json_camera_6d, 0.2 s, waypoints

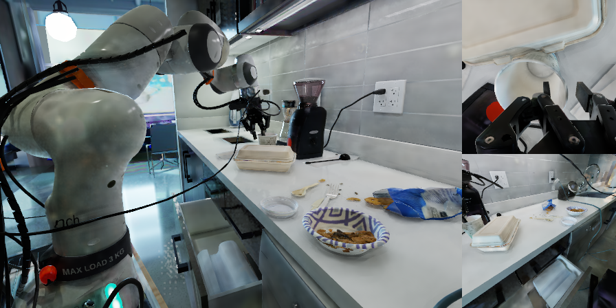R 127 -79 1088, 23 95 23, -81 5 59, 36. Camera 290, -4 -97 -24
{"arm": {"position": [0.127, -0.079, 1.088], "rotation": [-0.542, 0.321, -0.777, -0.809, 0.053, 0.586], "gripper": 0.036}}

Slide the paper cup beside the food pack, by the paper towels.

{"arm": {"position": [0.128, -0.077, 1.090], "rotation": [-0.561, 0.342, -0.754, -0.793, 0.039, 0.608], "gripper": 0.036}}
